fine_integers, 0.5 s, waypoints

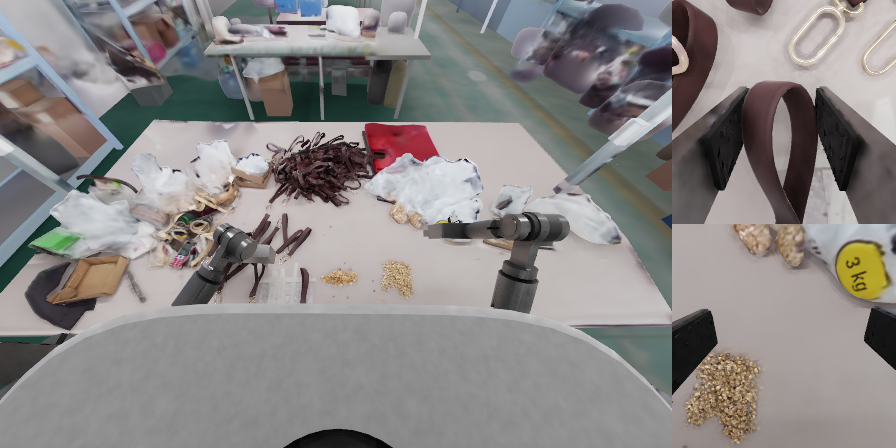R 481 -376 202, 50 1 -86, 1 -100 -1, 94. L 431 299 41, 17 -1 -98, -3 -100 0, 37. Base. Head 0 55. Camera 64 3 846, 58 -1 -82, 1 -100 1
48113,-37644,20235,-30251,-53,-8138,9357,43104,29880,4143,31242,-485,2731,3706,0,0,0,1,9585

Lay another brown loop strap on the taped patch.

48098,-37647,20314,-30283,70,-8144,9356,43005,29510,2291,31248,-473,2745,0,0,0,0,1,9555
